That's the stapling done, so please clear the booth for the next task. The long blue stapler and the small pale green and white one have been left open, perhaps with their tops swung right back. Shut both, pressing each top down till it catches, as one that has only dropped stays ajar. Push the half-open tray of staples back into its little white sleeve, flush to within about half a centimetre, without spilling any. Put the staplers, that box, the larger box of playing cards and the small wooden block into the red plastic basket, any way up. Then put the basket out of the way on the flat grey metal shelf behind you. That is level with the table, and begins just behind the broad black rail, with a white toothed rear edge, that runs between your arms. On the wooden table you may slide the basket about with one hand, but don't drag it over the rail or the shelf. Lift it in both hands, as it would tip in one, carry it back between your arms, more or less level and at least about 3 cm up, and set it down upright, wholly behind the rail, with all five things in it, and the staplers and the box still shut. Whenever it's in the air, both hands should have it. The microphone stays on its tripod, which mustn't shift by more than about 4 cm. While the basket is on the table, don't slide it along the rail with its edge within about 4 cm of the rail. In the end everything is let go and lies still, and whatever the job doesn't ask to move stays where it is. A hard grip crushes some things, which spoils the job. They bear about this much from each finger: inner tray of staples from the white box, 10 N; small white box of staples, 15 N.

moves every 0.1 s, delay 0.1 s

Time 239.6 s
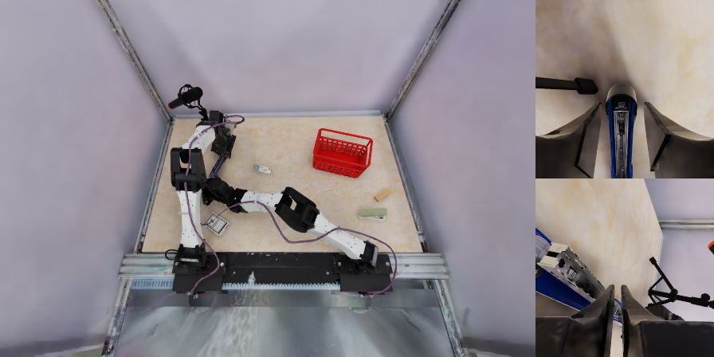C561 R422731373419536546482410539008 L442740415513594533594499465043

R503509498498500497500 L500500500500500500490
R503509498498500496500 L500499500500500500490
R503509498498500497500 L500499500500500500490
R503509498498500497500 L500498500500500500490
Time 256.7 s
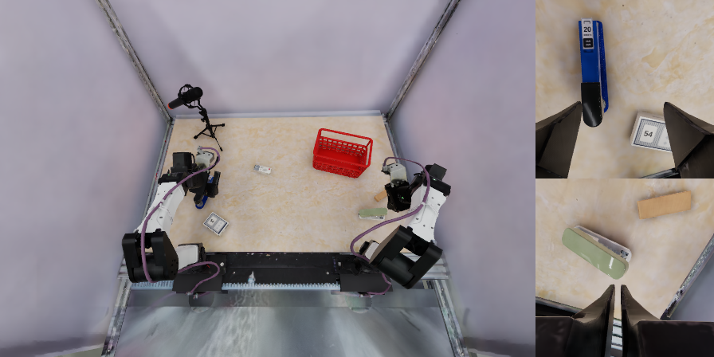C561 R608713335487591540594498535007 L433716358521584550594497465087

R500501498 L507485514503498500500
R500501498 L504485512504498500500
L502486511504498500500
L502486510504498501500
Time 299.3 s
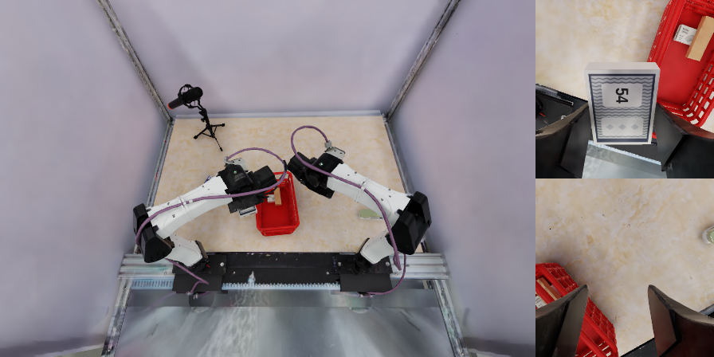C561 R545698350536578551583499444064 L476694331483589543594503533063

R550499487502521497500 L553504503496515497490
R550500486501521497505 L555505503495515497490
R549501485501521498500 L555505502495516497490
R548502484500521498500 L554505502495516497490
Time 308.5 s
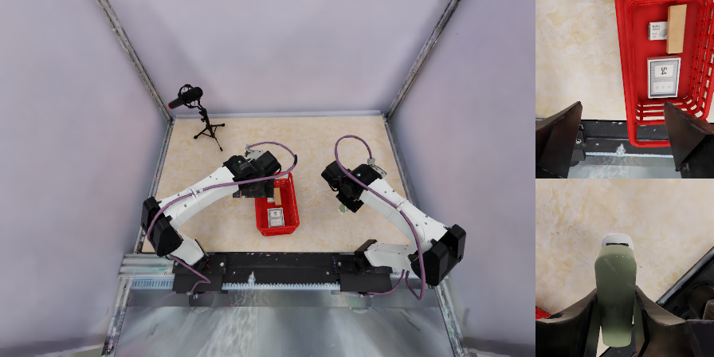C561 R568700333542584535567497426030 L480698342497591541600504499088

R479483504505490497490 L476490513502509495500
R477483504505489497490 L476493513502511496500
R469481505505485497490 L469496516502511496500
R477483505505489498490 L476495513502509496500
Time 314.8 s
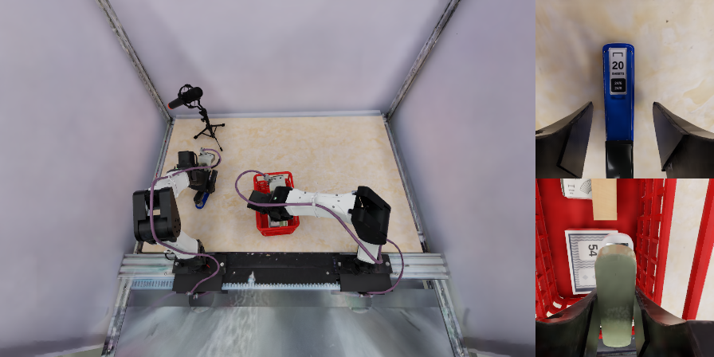C561 R509723331509587548599485509030 L426736369518588544594498467064

R496530504499500503490 L498501503
R499527502 L499499502
R503525500 L499500501
R503519500
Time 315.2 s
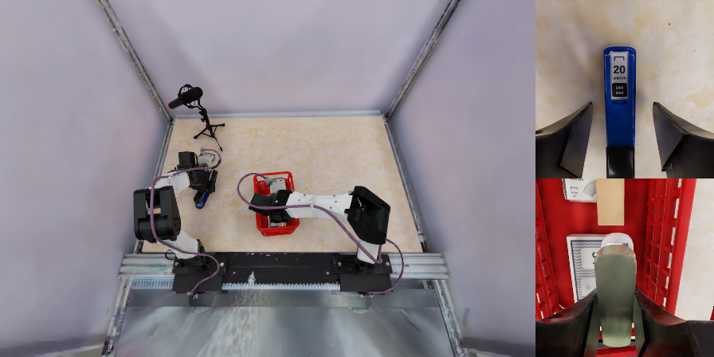C561 R507727332505587549599489509030 L426737369517588545594498467064

R503516500
R505516499497500498490
R506516499497500498490
R505514498497500498514 L499499500500500501460
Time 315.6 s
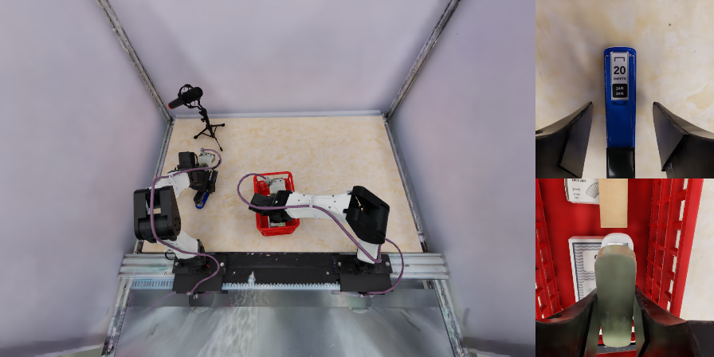C561 R507729332505587549599489509030 L426737370517587545594498467064

R503509498498500499509 L499499500500500501460
R500503499499500500508 L499499500500500501460
L499499500500500500474
L499499500500501500477
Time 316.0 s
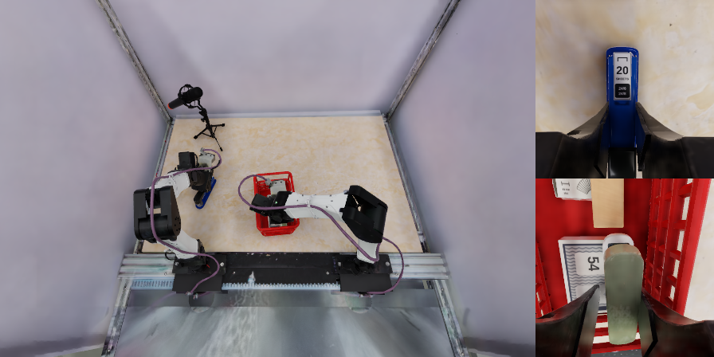C561 R508732332506588547599489509038 L426737370517587545594499467024

L500499500500501500477
L500499500500501500477
R499486499 L500494500
R498471499 L500489500
R496456499 L500484500
R494458500 L500484500
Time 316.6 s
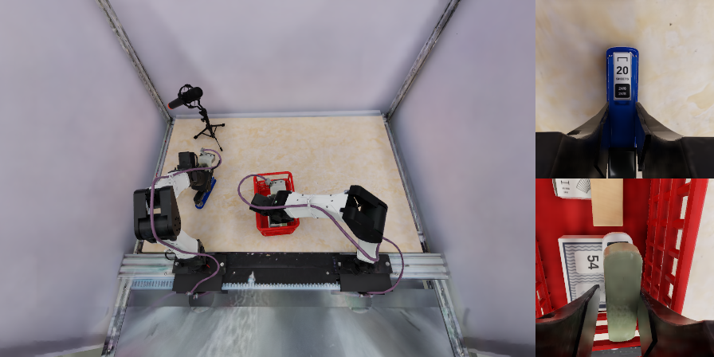C561 R508730332507588547599488509038 L426737369517588545594499466024

R496446500 L503461501
R498436498 L506438504502499500490
R498422498 L515418504504497500490
R500437497 L514431506505497500490
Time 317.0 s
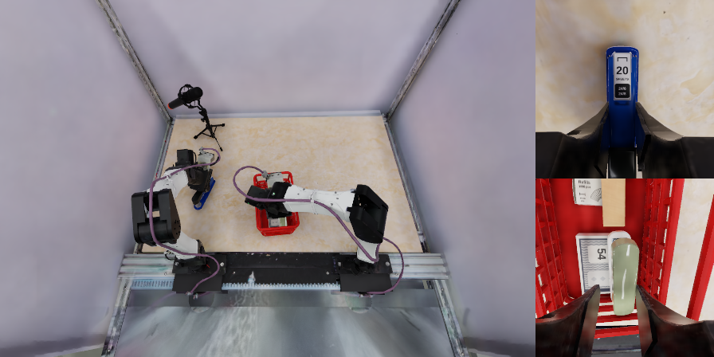C561 R505717334506588547599488509038 L426730368517589542594498466024

R506439494500499499500 L523436498503496500490
R523459492499494497500 L524450490498495499490
R531464495499489498500 L525450489497494499490
R538473497500485500500 L523443493501493499490
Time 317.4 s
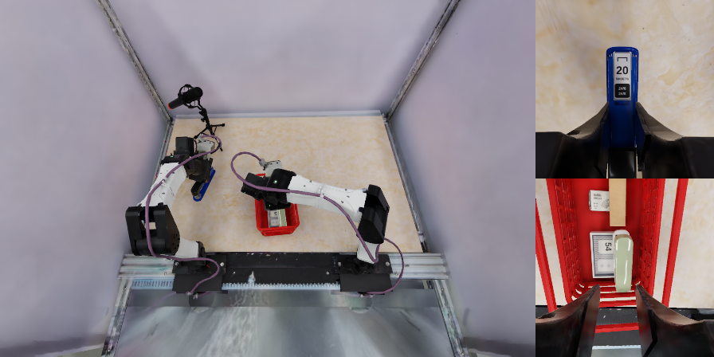C561 R504701334504588547599490511038 L431713369515588545594500467024

R533480498500487500500 L516452495502493499490
R531484501500486501517 L518454494502493499490
R526489503500484502517 L521456493502492499490
R529493503500482502513 L527452492502492500490
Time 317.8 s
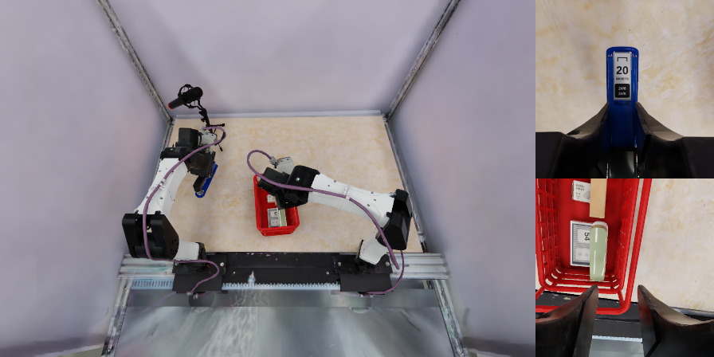C561 R515696333499589546597490523048 L436702367513588545596501470024

R522491504501485503500 L522457495503493499490
R520489505501484504500 L525462493503492499490
R520490505501483504500 L529467491503490500490
R526494504500481504500 L536467489503489500490
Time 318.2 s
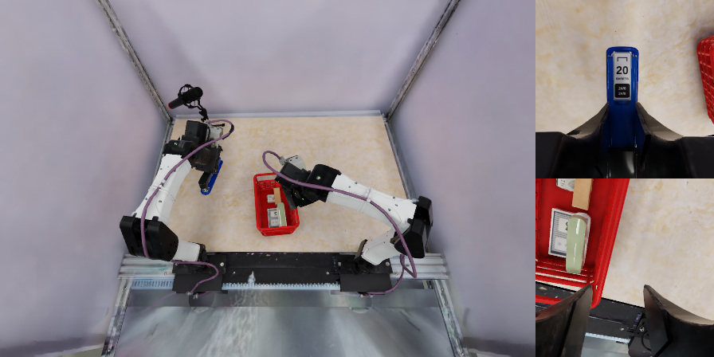C561 R525695334492589544593491535055 L444692366511588546596501473024

R520493504501485504500 L532470493504491499490
R518492503502483504500 L531477494504488499490
R518493504501482504500 L531486494502486500490
R524497504500480504500 L539489493502486501490
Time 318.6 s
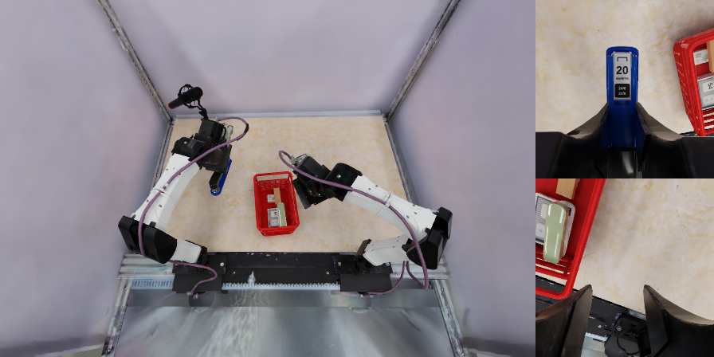C561 R534695335486590542588492547055 L454686362509587548597502477024

R520495504501484504500 L535489496503489500490
R518495503502482505500 L533489497504487500490
R517495503502480504500 L532490496505485500490
R523498504501479504500 L539490495505485501490
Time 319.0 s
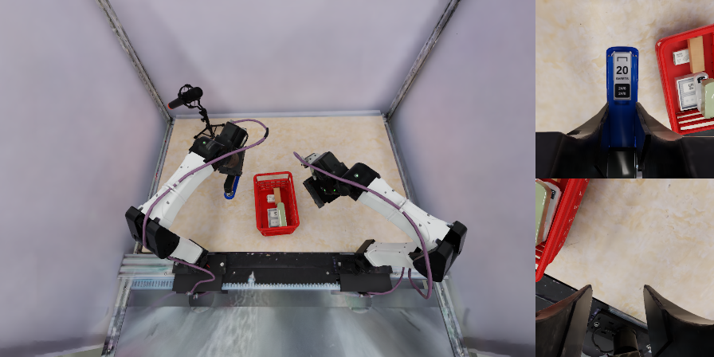C561 R543695336479590539582494557055 L466686359505588547598504482024

R518497504501483504500 L534491496505488500490
R517499502501481504500 L533493496505487500490
R518501500500479504500 L531493496505485500490
R522503500499478504500 L536493495506485501490
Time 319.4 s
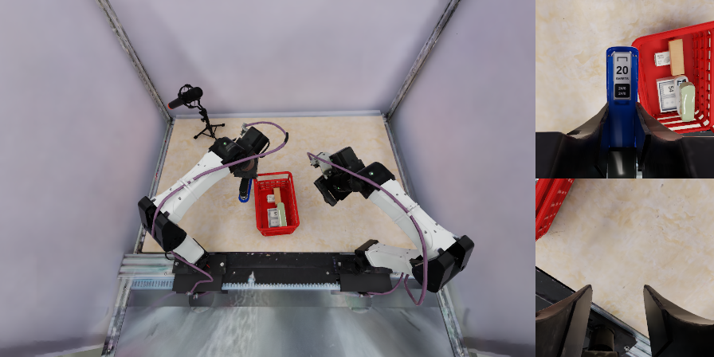C561 R552696339472589535573496568055 L478686356499588548599506491024

R519501499500482503500 L533493496505488500490
R513502497500481503500 L527495496505488500490
R509503495500482503500 L519495497505489500490
R510503495499484504500 L518493498506490501490
